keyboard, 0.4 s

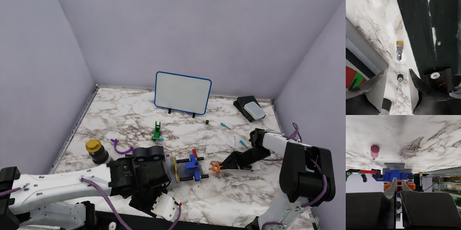R 248 754 322, -57 82 -7, 17 3 -98, 7. L -68 691 160, 31 94 -14, -41 0 -91, 37. Camera 810, 2 78 63, 100 -3 0

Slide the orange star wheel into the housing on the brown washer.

R> a11 f3 w3 x7 L> x1
